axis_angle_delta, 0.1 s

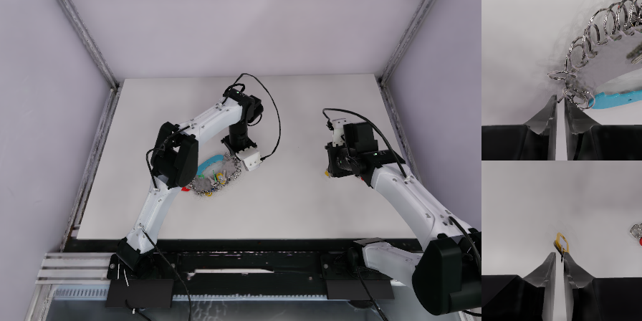R 274 -261 115, 56 12 -82, 21 -98 1, 3. L 370 45 43, -22 -1 -98, -53 84 11, 4. Camera -115 -1 853, 49 3 -87, 0 -100 -3

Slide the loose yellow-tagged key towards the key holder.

right position: 1.2 0.7 1.3; rotation: 0.37 -0.93 -0.03 4.6; gripper: 0.0
left position: 0.2 -0.3 -1.0; rotation: -0.25 -0.23 -0.94 1.4; gripper: 0.0
